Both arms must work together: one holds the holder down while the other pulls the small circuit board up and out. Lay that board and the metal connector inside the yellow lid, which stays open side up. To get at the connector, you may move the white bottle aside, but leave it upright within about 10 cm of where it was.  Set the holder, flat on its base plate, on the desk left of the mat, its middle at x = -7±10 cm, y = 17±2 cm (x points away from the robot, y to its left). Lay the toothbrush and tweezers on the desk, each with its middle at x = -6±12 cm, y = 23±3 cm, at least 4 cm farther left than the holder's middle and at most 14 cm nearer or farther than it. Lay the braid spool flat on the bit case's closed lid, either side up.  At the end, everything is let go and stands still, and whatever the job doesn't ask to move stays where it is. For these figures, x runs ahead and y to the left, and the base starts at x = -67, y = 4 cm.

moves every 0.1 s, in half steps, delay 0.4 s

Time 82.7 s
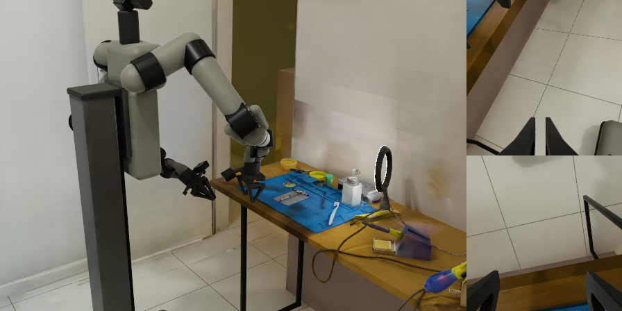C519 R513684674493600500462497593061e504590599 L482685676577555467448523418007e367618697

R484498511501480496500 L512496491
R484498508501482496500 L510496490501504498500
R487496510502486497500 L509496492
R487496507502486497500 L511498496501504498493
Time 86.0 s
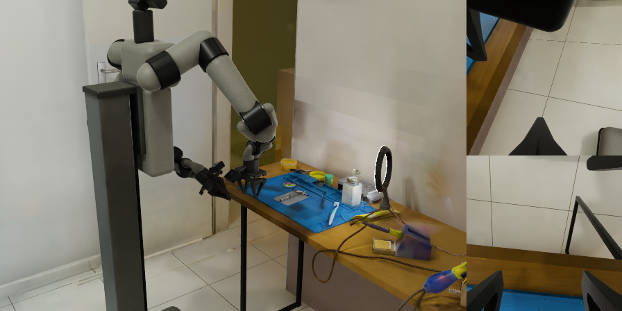C519 R515685682500600500434500575056e514591608 L497685675574554460441525423000e382620702

B518496500
B518496500
B519497500
B519497500
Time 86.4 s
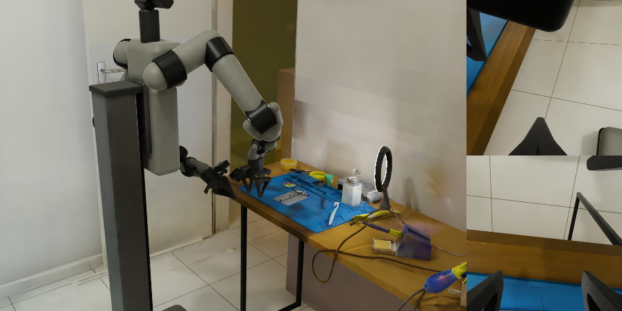C519 R519685685500600500434500575056e518591611 L501685678574554460441525423000e386620705

B519497500
B519497500
B519496500
B519496500
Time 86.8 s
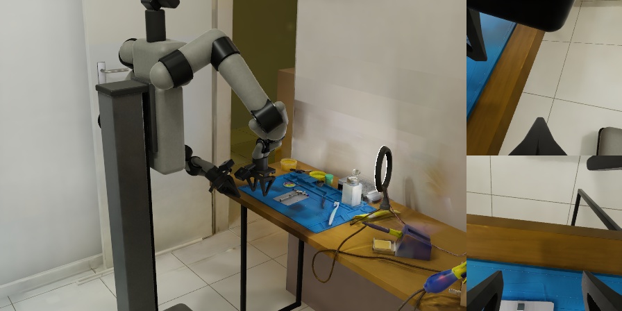C519 R523685687500600500434500575056e522591612 L505685680574554460441525423000e390620707

B519496500
B519497500
B519497500
B519497500
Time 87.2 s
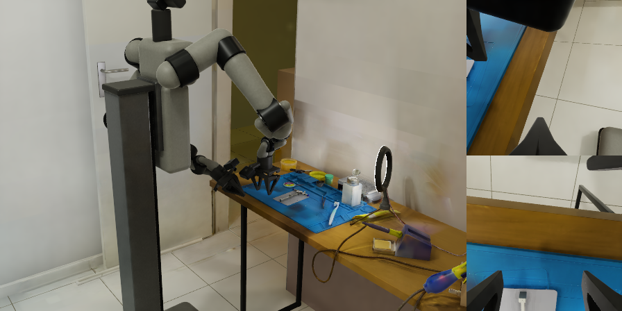C519 R528685690500600500434500575056e527591615 L510685683574554460441525423000e395620710

B519497500
B519496500
B519496500
B519496500
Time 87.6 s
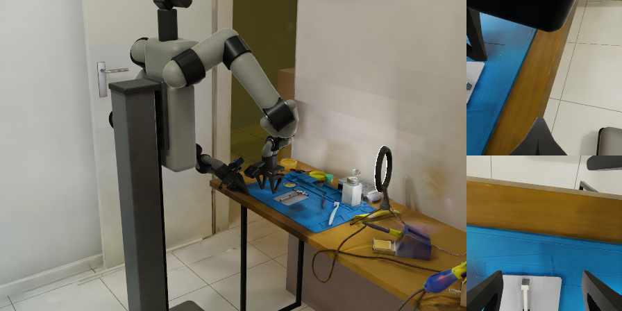C519 R532685692500600500434500575056e531591618 L514685685574554460441525423000e399620712

B519497500
B518497500
B518497500
B518497500
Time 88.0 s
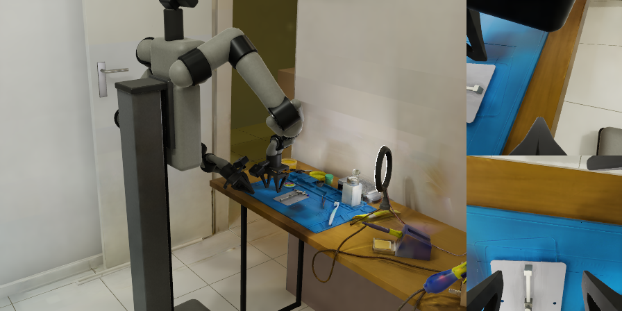C519 R536685695500600500434500575056e536591620 L519685688574554460441525423000e403620715

B519497500
B519496500
B519496500
B519496500
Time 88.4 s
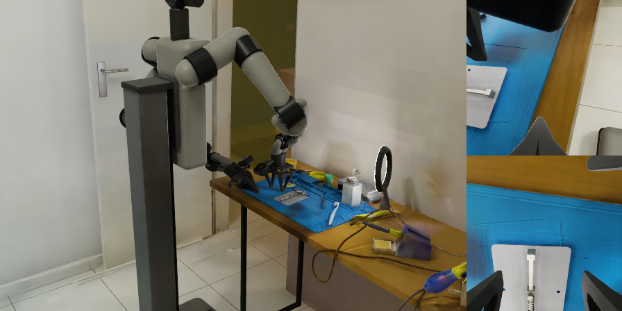C519 R541685697500600500434500575056e540591623 L523685690574554460441525423000e408620717

B519497500
B519497500
B519497500
B519497500
